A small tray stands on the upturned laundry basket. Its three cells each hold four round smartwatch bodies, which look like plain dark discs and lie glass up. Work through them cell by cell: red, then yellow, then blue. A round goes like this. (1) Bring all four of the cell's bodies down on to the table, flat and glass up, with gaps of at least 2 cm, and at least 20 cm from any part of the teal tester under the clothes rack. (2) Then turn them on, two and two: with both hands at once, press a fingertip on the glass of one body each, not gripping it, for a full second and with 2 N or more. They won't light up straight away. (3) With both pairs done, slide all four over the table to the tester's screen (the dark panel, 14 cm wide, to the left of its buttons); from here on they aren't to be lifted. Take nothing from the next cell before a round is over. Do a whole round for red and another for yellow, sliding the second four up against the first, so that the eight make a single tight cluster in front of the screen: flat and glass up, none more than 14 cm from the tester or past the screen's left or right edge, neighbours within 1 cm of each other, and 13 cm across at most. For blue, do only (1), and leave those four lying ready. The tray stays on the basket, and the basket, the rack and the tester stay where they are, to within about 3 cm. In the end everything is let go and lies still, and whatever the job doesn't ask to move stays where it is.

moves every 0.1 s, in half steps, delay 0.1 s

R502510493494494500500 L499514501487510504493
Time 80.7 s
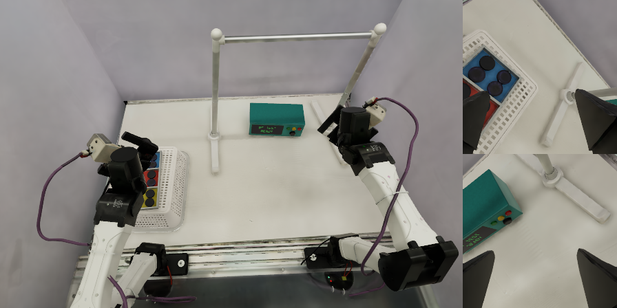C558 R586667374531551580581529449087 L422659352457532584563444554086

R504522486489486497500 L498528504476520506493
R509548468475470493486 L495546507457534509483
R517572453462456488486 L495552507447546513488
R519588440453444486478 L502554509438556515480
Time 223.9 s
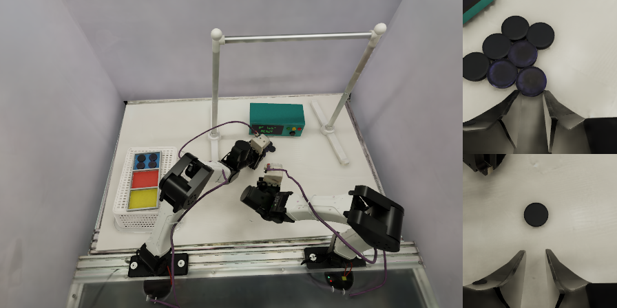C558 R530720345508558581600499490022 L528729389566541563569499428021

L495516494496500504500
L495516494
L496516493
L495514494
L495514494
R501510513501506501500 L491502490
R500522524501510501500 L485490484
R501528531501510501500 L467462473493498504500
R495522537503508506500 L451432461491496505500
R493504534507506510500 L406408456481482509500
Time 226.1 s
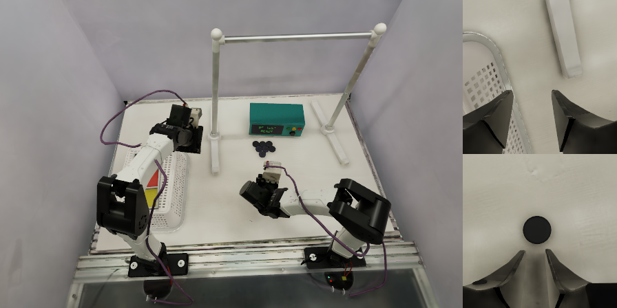C558 R531726351512557581599500486022 L456699377514586549599492487038

R504520534500510500500 L332464469472458514500
R504512555501508501500 L355484474480470513500
R502502571504504502500 L372492478487482509500
R509504584 L396494486498492507500
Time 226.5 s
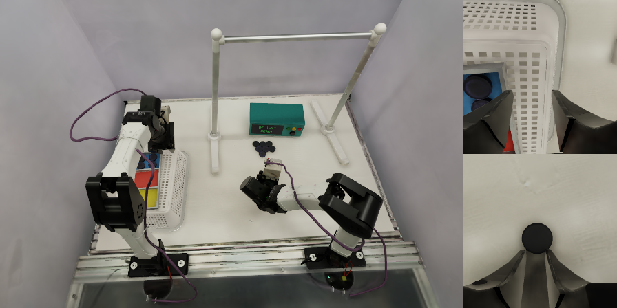C558 R532729356516557581598499480022 L432698373500594534599497510038

R510504591503498500500 L414490497508500506500
R507506594501494499500 L443492508513504505500
R505506592501492499500 L465498512514506504500
R503508584500490497500 L482496516515506502500
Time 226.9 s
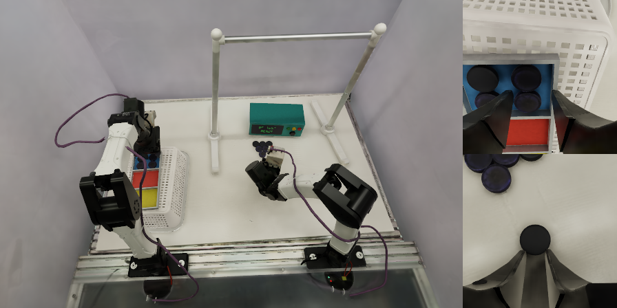C558 R536729371519555582597501477022 L420700370496596529599500513038

R501508575500490497500 L488490519517504501500
R498510561500490497500 L488484522518502502500
R499510550499492499500 L486480523518502502500
R495512534497492497500 L488480522517500501500
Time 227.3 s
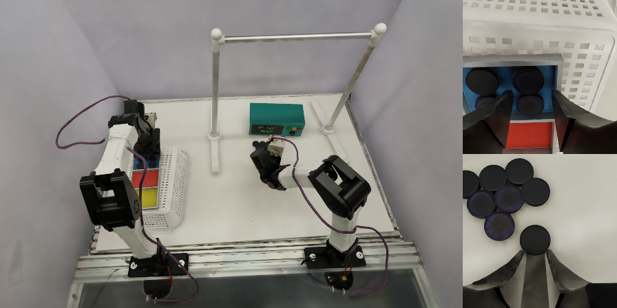C558 R538729383518552583598501478022 L420701369496596528599500512038

R496512522496494498500 L488480522517500501500
R494514511496494498500 L489480518517500501500
R494514503496494498500 L491482514514500501500
R494514500494496500500 L497482508510502502500
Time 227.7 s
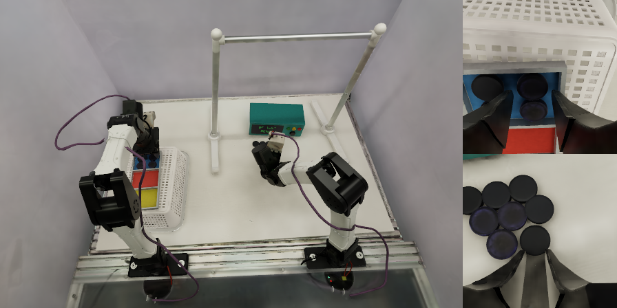C558 R538729387518552584598500479022 L419702371496595532599500512038

R494514497494496500500 L500478506508502500500
R494514497494496500500 L503482503
R494514497494496500500 L501490501
R494512497494496500500
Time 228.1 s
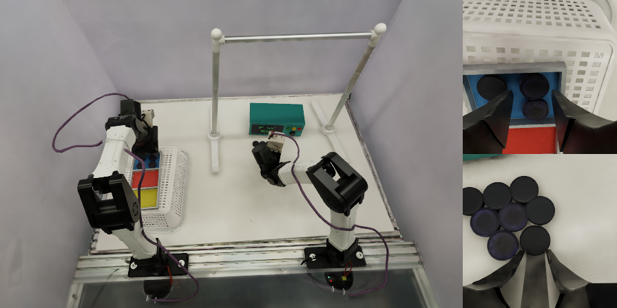C558 R538729387517551584598500480022 L419699372496593536599500511038

R496514496
R499512493
R500512492
R502512493
R502512493
R499500487 L500510500
R500490482 L501520499
R495460464493486498500 L501528499
R491430446493474498500 L501536499
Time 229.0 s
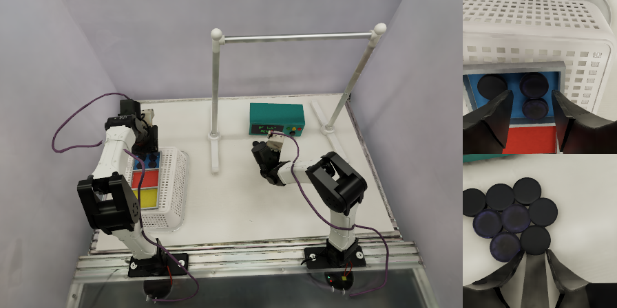C558 R537729388516552584598501481022 L419699372496593536599500511038

R509402430492454497500 L502532496
R525376429497442500500 L501526499
R538380438500436503518 L501520499
R554400449501438501518 L501516499
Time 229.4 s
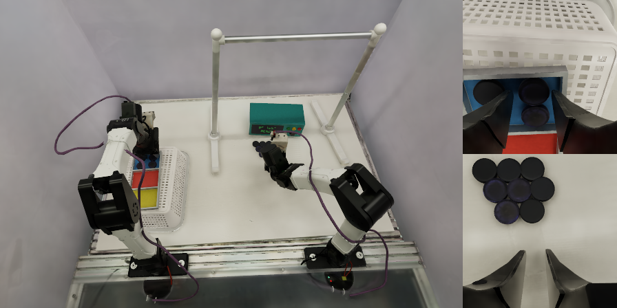C558 R539718378499558581600500501024 L419702372496593536599500511038

R552434459499446499522 L500516497
R540460458497450497509 L502514496
R520474466497458497510 L502516496
R511478471501466499500 L502514496
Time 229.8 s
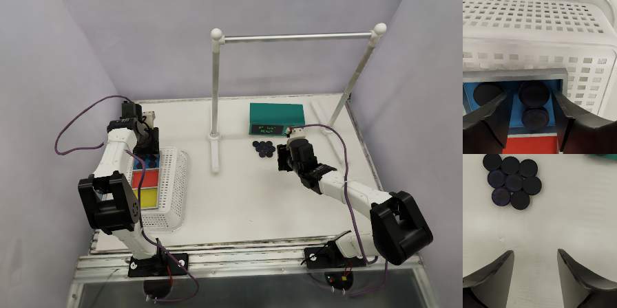C558 R549708373480560578597501523047 L419703372496593537599500511038

R502480482504478499500 L502510496
R498482489506486500500 L501506499
R496480496508494500500 L500504500
R499478501510498502500
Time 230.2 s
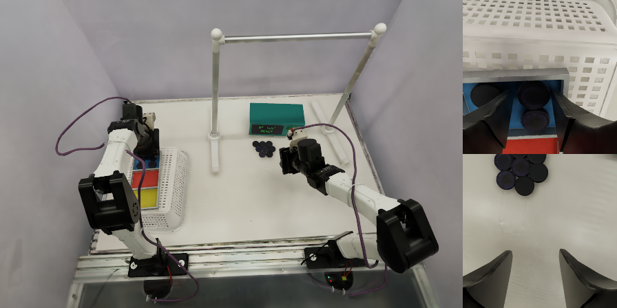C558 R550708370473563573594501534050 L419704372496593536599500511038

R500476503511500503500
R501476504511500503500
R501476504511500503500
R498480507510502502500
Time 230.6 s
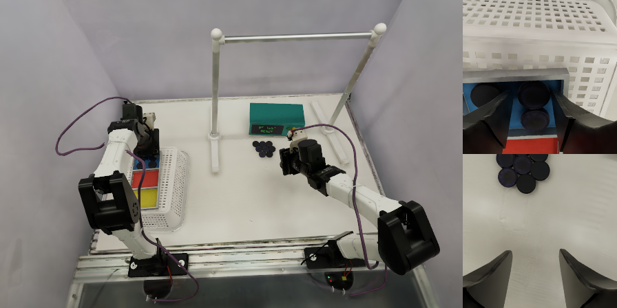C558 R550707369472562574594501535050 L419704372496593536599500511038

R500486508507502502500
R500494508
R498498504
hold
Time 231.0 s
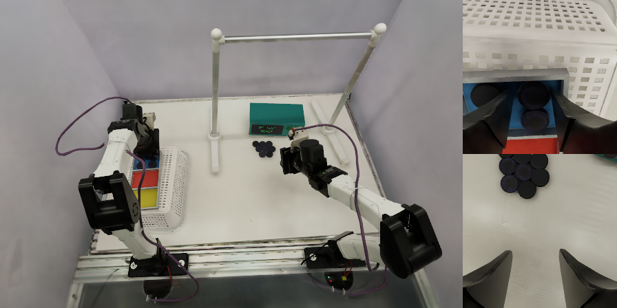C558 R550705370471559575594501535050 L419704372496593536599500511038

hold
hold
hold
hold
L501502499499500501481
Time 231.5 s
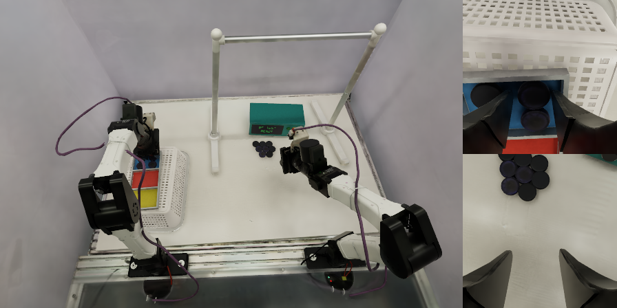C558 R549705370471559576594501535050 L419704372496593536599500511038

L501502499499500501481
L501502499499500501486
L501502499499500501492
L500502497499500501492
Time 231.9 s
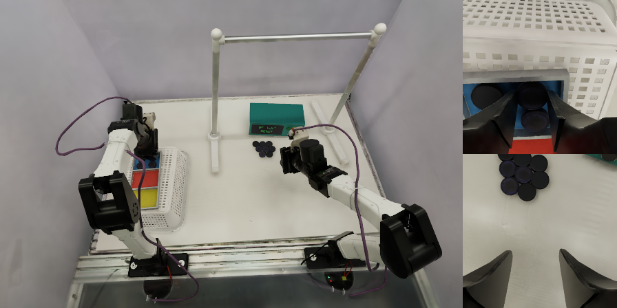C558 R549705370471559576594501535050 L419704372496593536599500511028

L500502497499498501492
L499488499
L499472499
L517442492499502499490
L536414489499506499490
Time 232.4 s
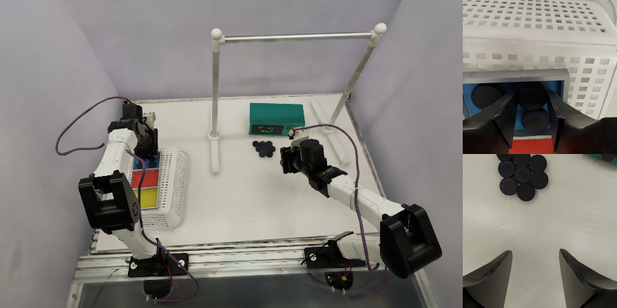C558 R550705370472559576594501535050 L419703372496593535599500511028

L593416478503514500490
L643432465503520500490
L677466445503524500490
L684482436504522499490
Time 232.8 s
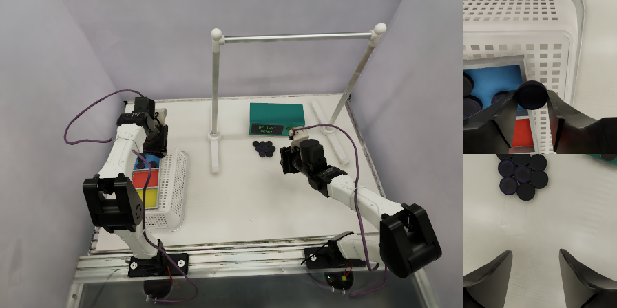C558 R550705370472559576594501535050 L433697370499594534600500501028

L667510438506518500490
L655528451508514500490
L649550465511514498490
L648560476514514495490
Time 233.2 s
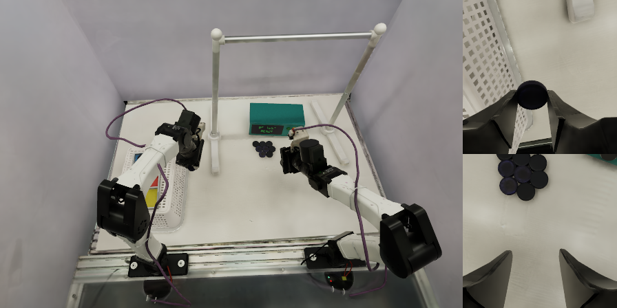C558 R550705370472559576594501535050 L462703359504596529599501484028

L642566487516512494490
L636572493514512495490
L616572497513508494490
L598566503513506494490
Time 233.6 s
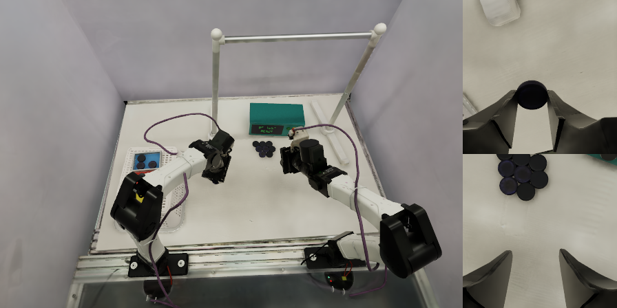C558 R550705370472559576594501535050 L484716352507596529596501472028

L566558513513500494490
L544552516513496494490
L524536521513494494490
L516522521513494494490
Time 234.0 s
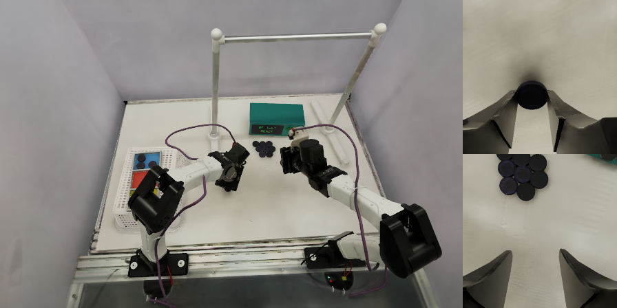C558 R550705370472559576594501535050 L493729350508595529595501469028

L514502522513496494490
L515492519512498495490
L509492513507498496490
L507492510506498497490
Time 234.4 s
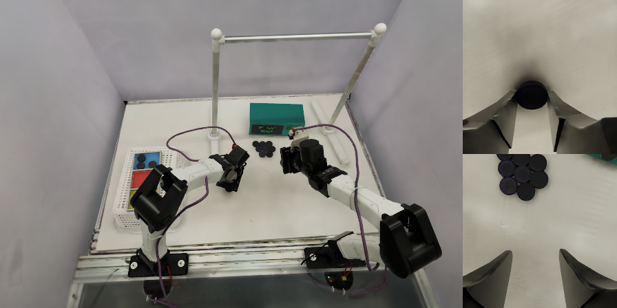C558 R550705370472559576594501535050 L494731351510594532595500470028

L505492509506498497490
L505492509506498497490
L504492507
L504492504
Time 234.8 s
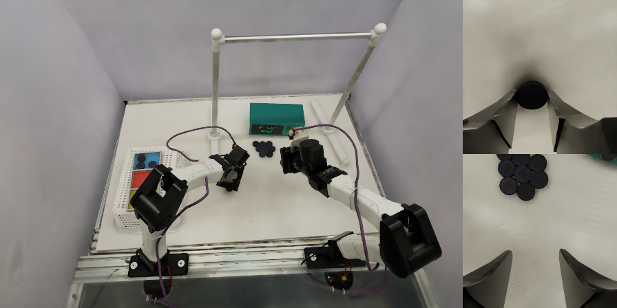C558 R550705370472559576594501535050 L494731352510594533595500470028

L503494503
L501494501
L500494500
L500494500
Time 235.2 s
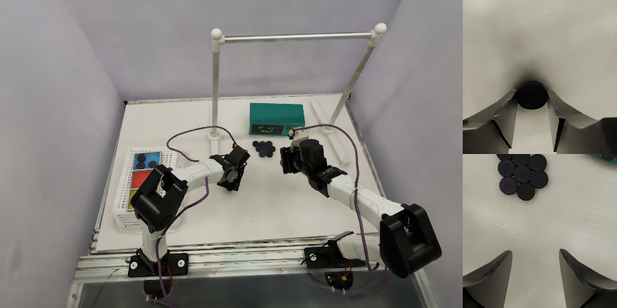C558 R550705370472559576594501535050 L495731352510594534596500471028

L500494500
L501494501
L500494500
L501494501
L501494501
L500494500
L501494501
L500496500
L500496500
L500496500
L500496500
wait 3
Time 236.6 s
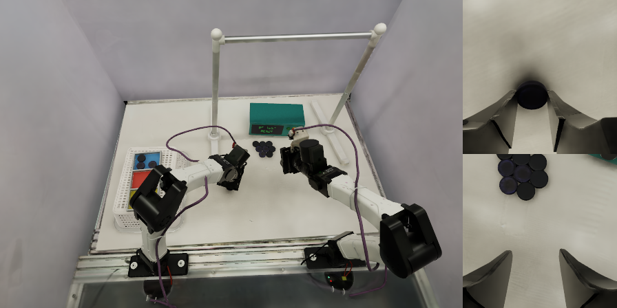C558 R550705370472559576594501535050 L495731353510593534596500471028

L500500500499500501514
L500498500499500501512
L500484500499500501510
L500472500
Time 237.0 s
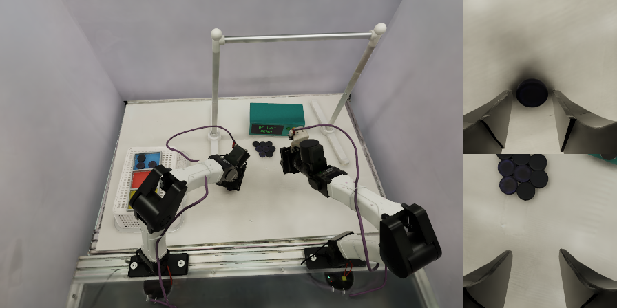C558 R550705370472559576594501535050 L495731352510593534596500471040

L491436502500498500500
L485404508501494499500
L445380517503486497500
L404374519501478499500
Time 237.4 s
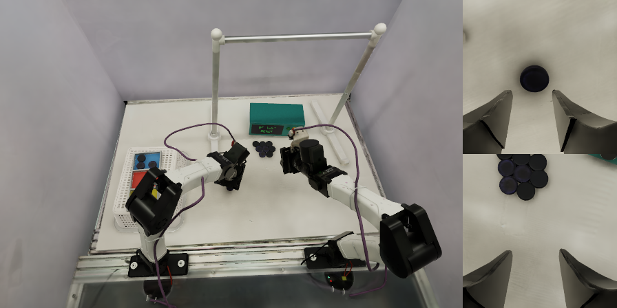C558 R550705370472559576594501535050 L494723352510593534596500471040

L356388523497472503500
L335400520494470505500
L335414517491476505500
L338420512491480502500
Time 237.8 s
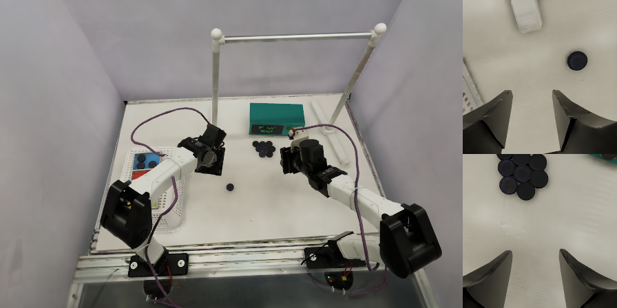C558 R550705370472559576594501535050 L474705357505592539599500488040

L338436512491482502500
L335448512492482500500
L346470512492486500500
L356486514493488498500
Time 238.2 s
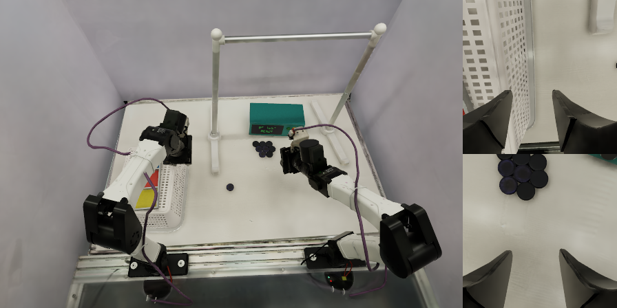C558 R550705370472559576594501535050 L447695360497592538600501505040

L378500514494494497500
L396506516497498497500
L420516519497504497500
L437526522497508497500
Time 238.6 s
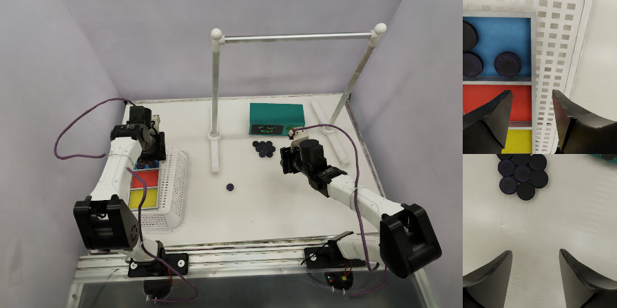C558 R550705370472559576594501535050 L426694361492593536599502516040

L463534525499510496500
L480536526500510494500
L495528524500510494500
L499528517497508494500
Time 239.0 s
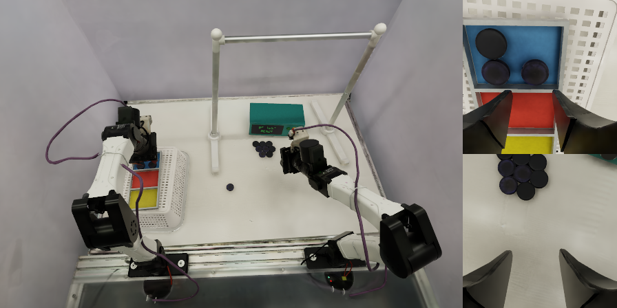C558 R550705370472559576594501535050 L420696362493593536599502514040

L498526513497506494500
L499526511496504496500
L498524510496504496500
L498524510496504496500
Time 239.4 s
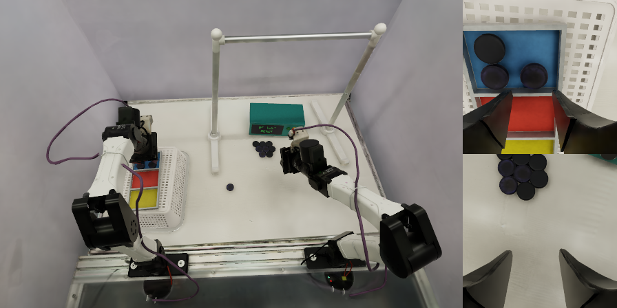C558 R550705370472559576594501535050 L420696363493593537599502513040

L498522507496502496500
L500514506
L500506503
hold
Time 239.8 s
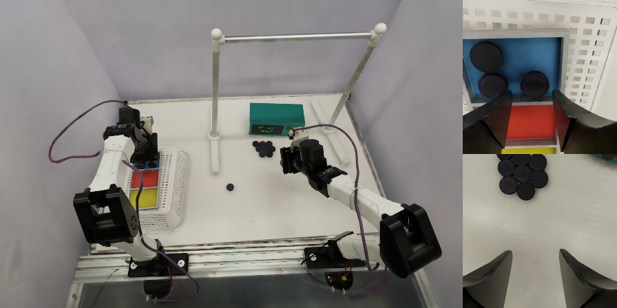C558 R550705370472559576594501535050 L419699364495593535599501512040

hold
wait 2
L500510497
L499520496
L497526497
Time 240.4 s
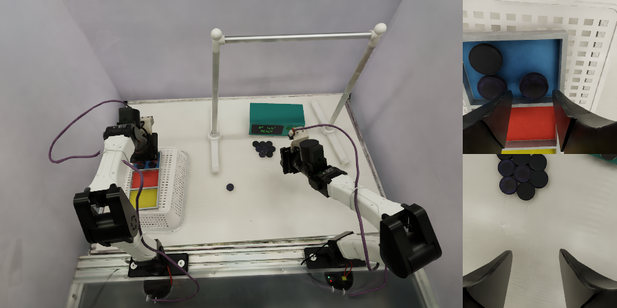C558 R550705370472559576594501535050 L420700364496593536599500511040

L497524500
L497514506
L498508507
L500504506
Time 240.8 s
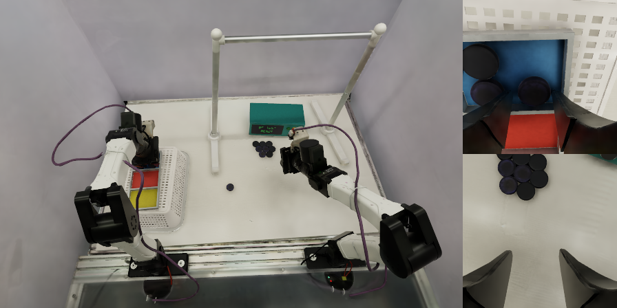C558 R550705370472559576594501535050 L419704363496594535599500512040

L498502504
L499504501
hold
hold
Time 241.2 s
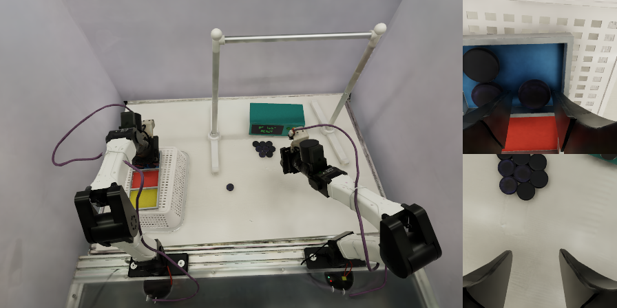C558 R550705370472559576594501535050 L419704363496593536599500512040

hold
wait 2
L500502497500500500480
L500502497500500500480
L500502497499500499485
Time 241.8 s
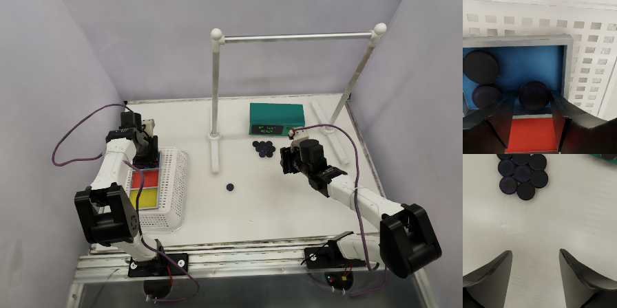C558 R550705370472559576594501535050 L419704364496593537599500512032

L500502494497500500492
L500502494497500500492
L500504494497500500492
L500488494
L500472494
L520442487497504500490
L541414479497510500490
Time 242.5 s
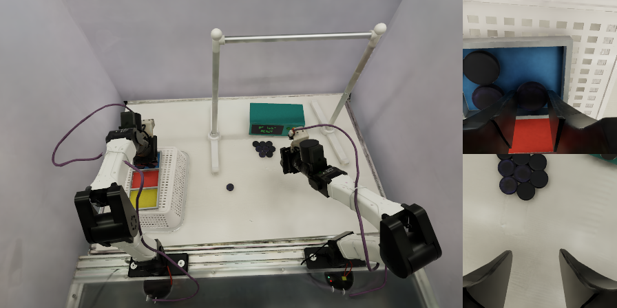C558 R550705370472559576594501535050 L419703364496593536599500511028

L597416464500520500490
L647434445501528501490
L684462423501534501490
L686484413500530500490
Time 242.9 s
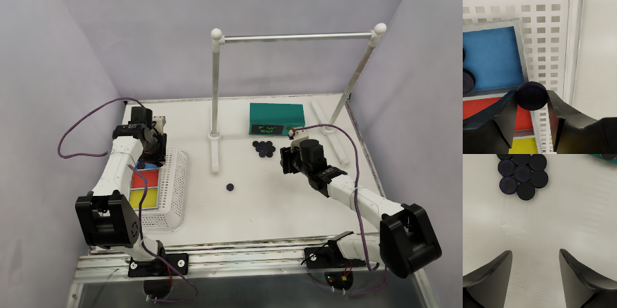C558 R550705370472559576594501535050 L434696361501593536600499498028

L670518416499526501490
L658542427500522503490
L652564435503520503490
L651570449508520500490
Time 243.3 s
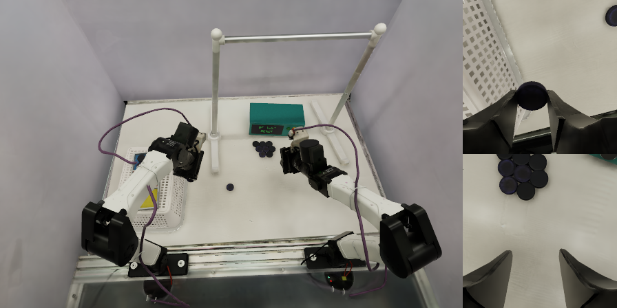C558 R550705370472559576594501535050 L463702346508595531597499475028

L645572463511518498490
L640578473510518496490
L621576482512512495490
L607570490512508495490
